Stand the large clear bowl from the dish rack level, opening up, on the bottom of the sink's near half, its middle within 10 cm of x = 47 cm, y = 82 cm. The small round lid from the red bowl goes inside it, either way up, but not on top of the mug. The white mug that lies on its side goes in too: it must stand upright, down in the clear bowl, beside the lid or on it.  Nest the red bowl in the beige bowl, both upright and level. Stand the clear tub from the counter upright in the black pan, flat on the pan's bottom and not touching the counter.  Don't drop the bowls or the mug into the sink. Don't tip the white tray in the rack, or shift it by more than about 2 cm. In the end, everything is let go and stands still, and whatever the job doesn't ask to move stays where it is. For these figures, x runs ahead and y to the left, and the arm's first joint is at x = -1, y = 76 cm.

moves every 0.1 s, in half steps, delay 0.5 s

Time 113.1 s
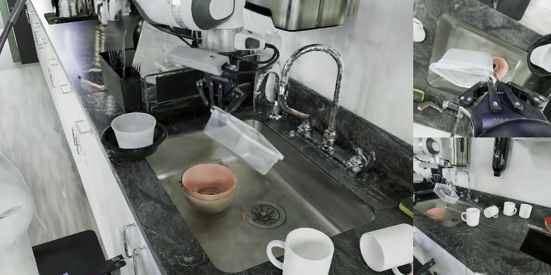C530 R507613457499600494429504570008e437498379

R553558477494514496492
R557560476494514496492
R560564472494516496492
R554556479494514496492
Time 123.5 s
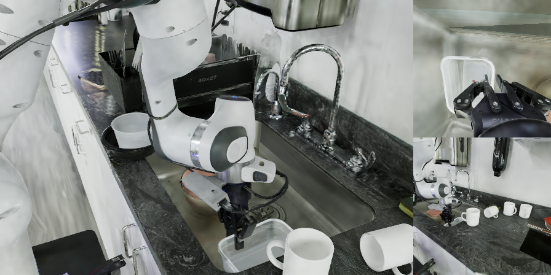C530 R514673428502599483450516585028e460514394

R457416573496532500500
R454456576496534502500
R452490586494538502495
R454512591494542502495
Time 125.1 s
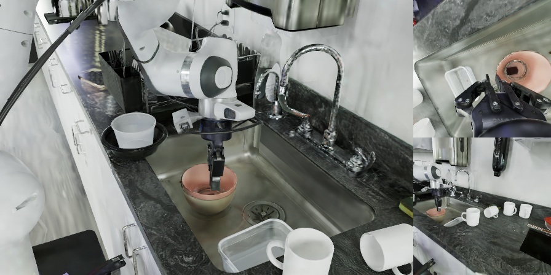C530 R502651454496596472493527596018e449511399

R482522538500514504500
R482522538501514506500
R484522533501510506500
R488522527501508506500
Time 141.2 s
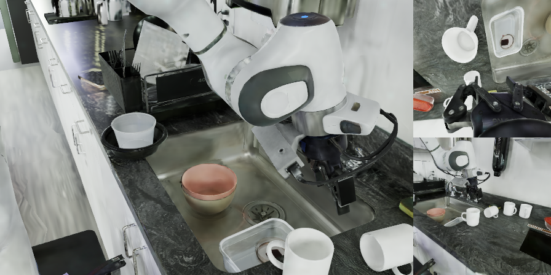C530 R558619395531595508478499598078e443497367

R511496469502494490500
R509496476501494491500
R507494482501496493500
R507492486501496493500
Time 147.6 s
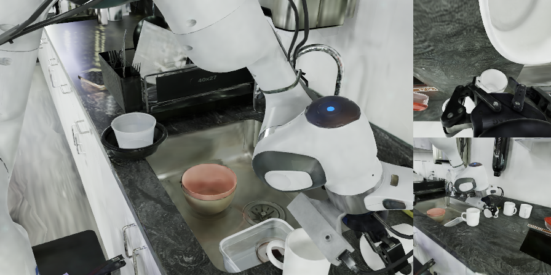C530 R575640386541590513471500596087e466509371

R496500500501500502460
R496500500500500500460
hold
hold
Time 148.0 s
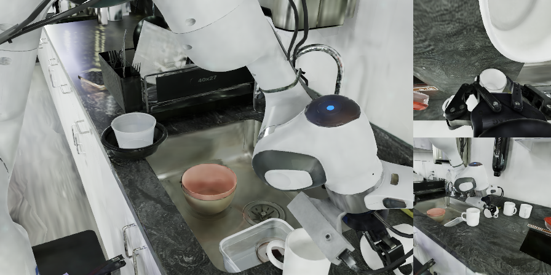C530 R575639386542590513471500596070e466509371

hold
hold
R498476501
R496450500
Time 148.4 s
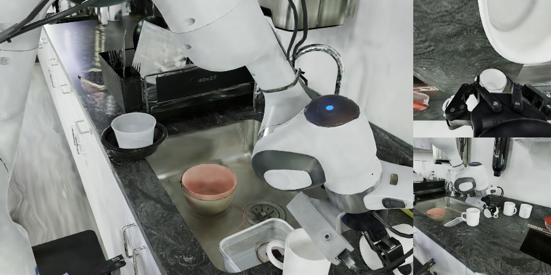C530 R575639386541590513471500596070e466509371

R483410507494494502490
R471378514489488505490
R457384527478482509490
R443404535472476510490
R437438536466474512490
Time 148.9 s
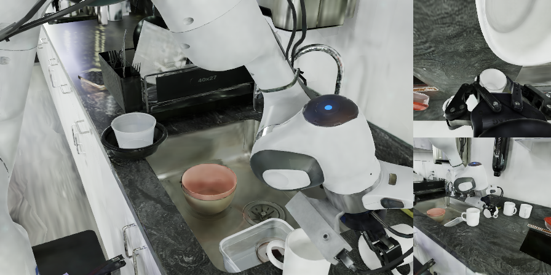C530 R574637386542590512471501596070e462506371

R441462534462472512490
R447478529460470513490
R457482527459470511490
R461482526458470509490
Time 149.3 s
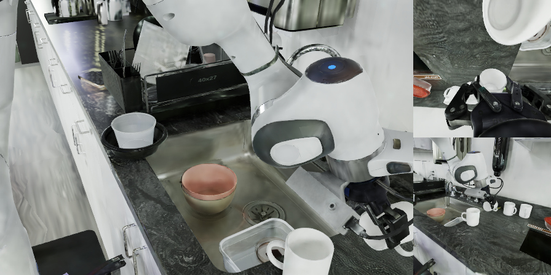C530 R570622390537592507459510591070e453501371

R467478525456470508490
R472474525456470508490
R476472526456470508490
R479474527455470506490
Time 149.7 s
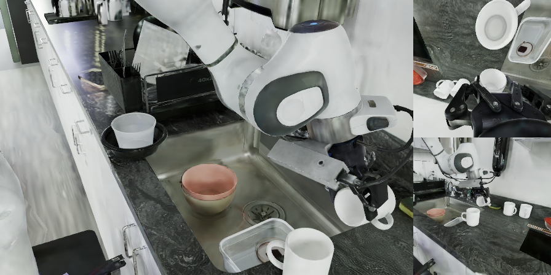C530 R560620396530595495442522579070e445498370

R481476526455470506490
R482480523454468505490
R483482522454468505490
R486486519454466505490
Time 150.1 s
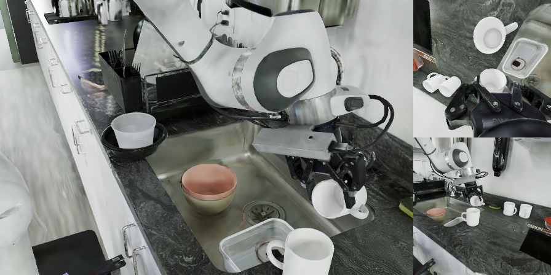C530 R553619400526595483429531563070e443498371

R488488518454466505490
R493494518454464505490
R495498518452464505490
R496504517452464505490
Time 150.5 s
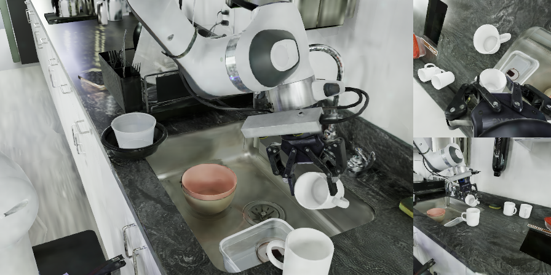C530 R546619404525592469418537544070e442498373

R498508516452464505490
R499512513451464503490
R501514513451464503490
R502518510453464503490
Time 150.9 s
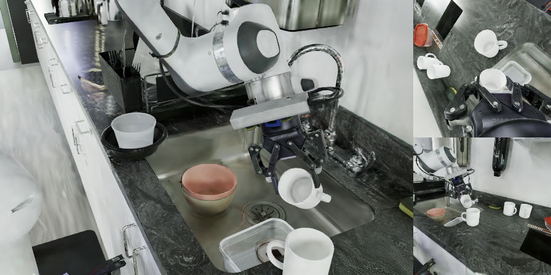C530 R538620407527585455409538517070e441498377

R504522509453464503490
R504528505453462503490
R501532502453462503490
R500536500453462503490
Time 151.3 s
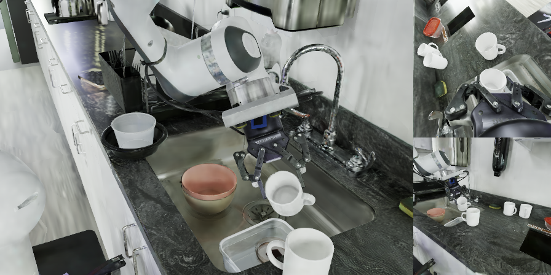C530 R533624408532576444406533492070e442500382

R498536501453462503490
R501532502455464502490
R503526503461468501490
R507518506467472499490
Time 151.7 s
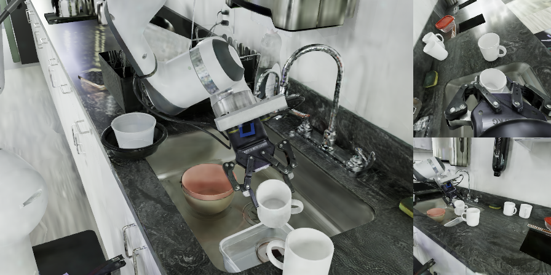C530 R530629409538568437408526472070e443503388

R514506507477480497490
R517500508478482494490
R518498507481484495490
R517498508480482493490
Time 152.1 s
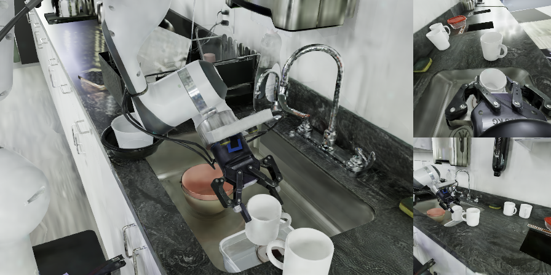C530 R526637408546556432414511451070e445506395

R514500507481482495490
R514502507482482493490
R514502507482484495490
R517496510486488493490
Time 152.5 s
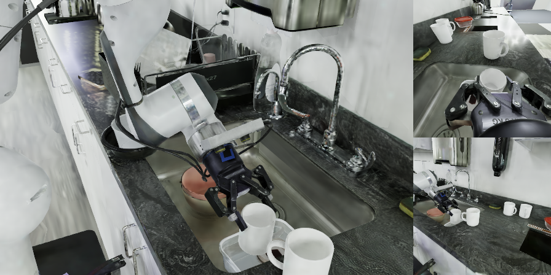C530 R524639407550552431417505444070e445509398

R520492511490490491490
R523486512493492490490
R524484511493494490490
R524484511495494489490
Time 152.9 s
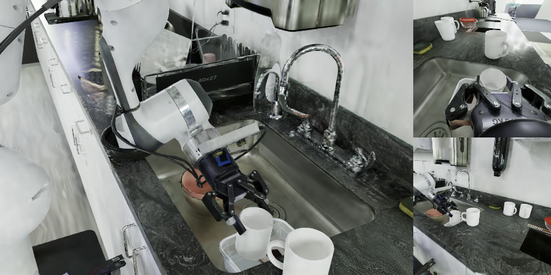C530 R523642407553549431421499439070e445510400

R524484511495494489490
R520488511496496491490
R515492509499498492490
R511498506499500494490
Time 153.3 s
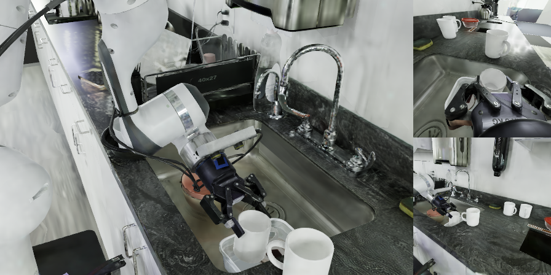C530 R523643407554548431422498438070e445511401

R507502501
R504502498
hold
hold
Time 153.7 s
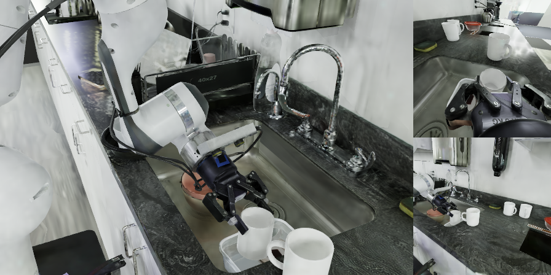C530 R525640408557545431424498435070e445511402

hold
hold
hold
R499516498
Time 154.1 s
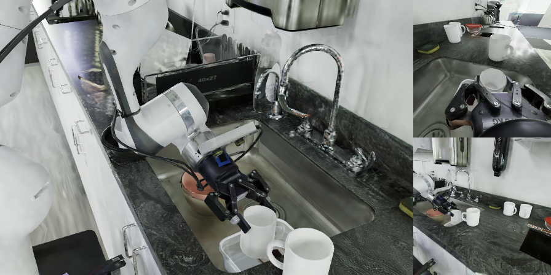C530 R526641408558543431423500436070e445512403

R498536496
R495556489
R496576485
R495582483
R496580480
R499560487
R502550495
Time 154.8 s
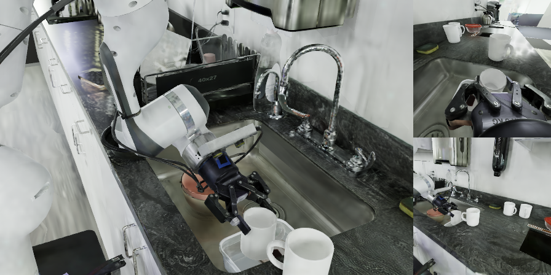C530 R525644407558542430423500436070e446514405

R503546501506502504490
R503536503506502504490
R503538503506502504490
R503538501504500505490
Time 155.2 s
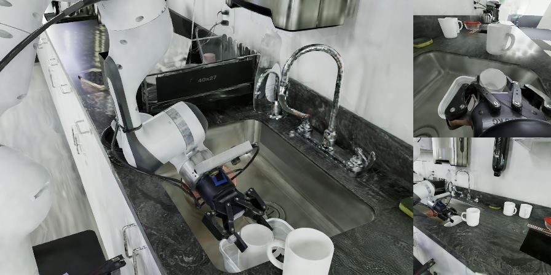C530 R524653404559541430424500436070e448518409

R501540502504500505490
R501534502504500505490
R501534502506502504490
R501534502506502504490
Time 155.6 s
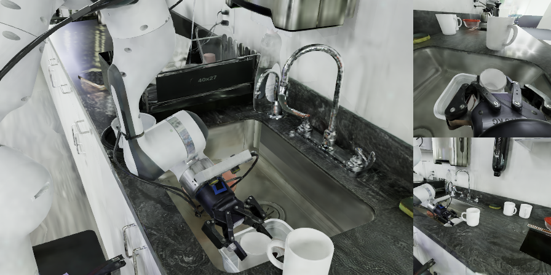C530 R524655404559541430423500436070e450521411

R501534502506502504490
R499534503504500505490
R499530503505500507490
R498526501505500507490
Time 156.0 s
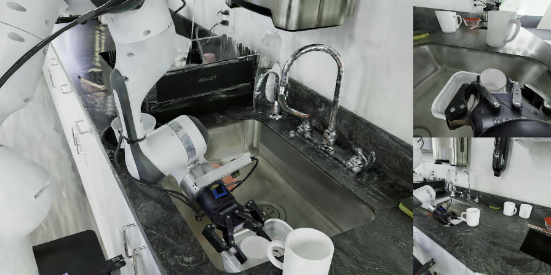C530 R525658404559541430424500436070e450523413

R498522501504500505490
R498518501506502504490
R498518501506502504490
R497516499504502505490
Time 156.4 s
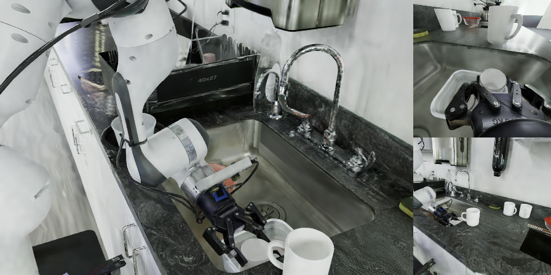C530 R525661405559541430423500436070e451525414

R497514499504502505490
R497512499
R497508499
R498504501
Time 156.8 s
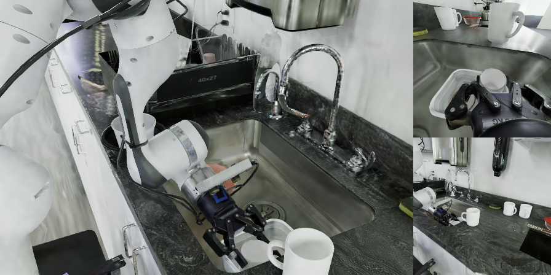C530 R525661405559541430424500436070e451525414

R497502499
R497502499
hold
hold
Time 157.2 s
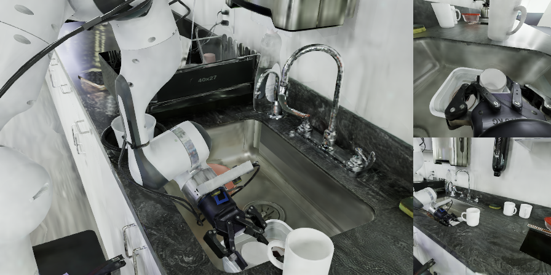C530 R525663405558543431423500436070e452526414

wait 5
R497500499501498502514
R497500499501498502511
R493486503501498502511
R491470508
R488440518
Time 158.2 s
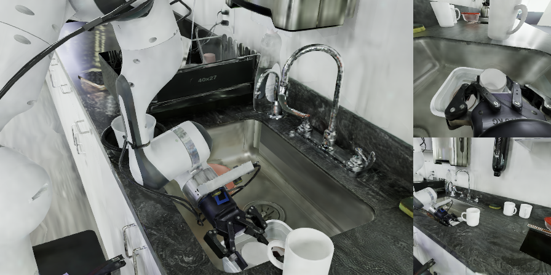C530 R525663405557543431423500436070e453526414

R482414525
R481390517510502509500
R479378507521504517500
R483380490531506526500
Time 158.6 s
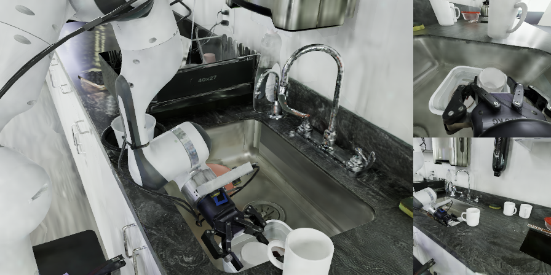C530 R524664405557544431423500436081e452524413

R485392480538504534500
R486402473544504536500
R484410472544504537500
R482416473544504537500
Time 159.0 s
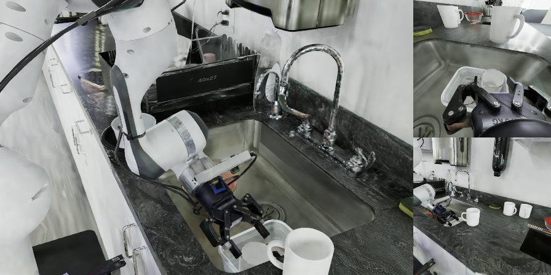C530 R523655410558548434425500434081e450518407

R482418477544502537500
R481420482544502536500
R482422484545502535500
R483442490533500525500
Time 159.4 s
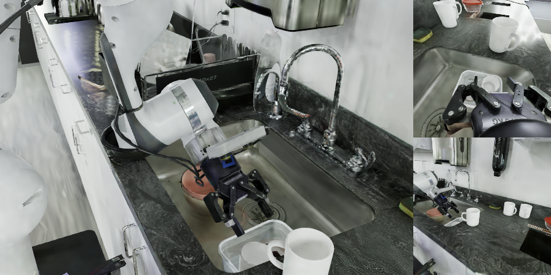C530 R524641408545570445424499435081e444503387

R485464496522500515500
R483484501512500508500
R481498506507500506500
R485502506506500504500
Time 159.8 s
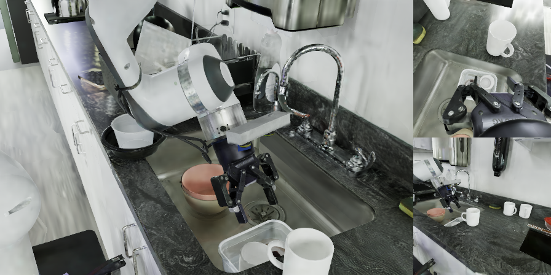C530 R524630405531587461423499436081e437496373

R490500507506502504500
R492498506
R495494504
R496494502
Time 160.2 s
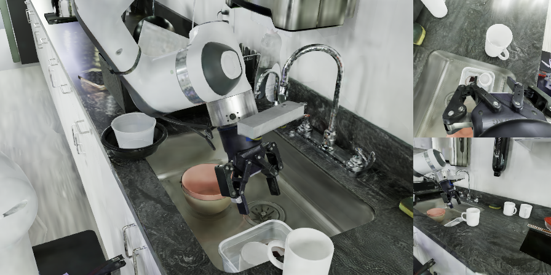C530 R523627404528589465424499436081e433495367

R498496501
hold
hold
hold
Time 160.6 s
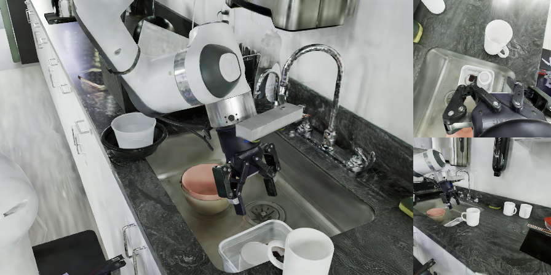C530 R522627405527591467423500436081e433495366

hold
hold
hold
hold
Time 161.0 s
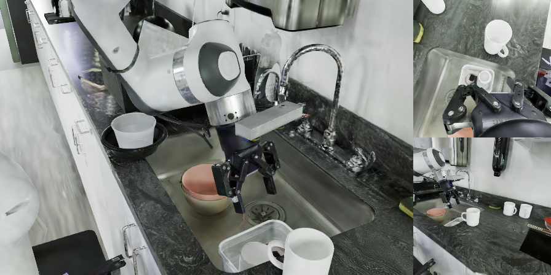C530 R522627405527591468423500436081e432494366

hold
hold
hold
hold
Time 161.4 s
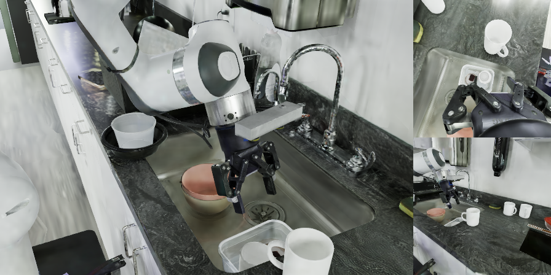C530 R522627405527591468423500436081e432494366

hold
hold
hold
hold
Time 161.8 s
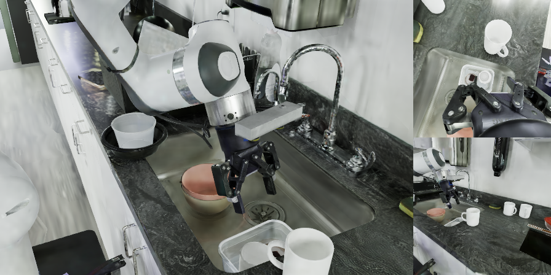C530 R522627405527591468423500436081e432494366

done
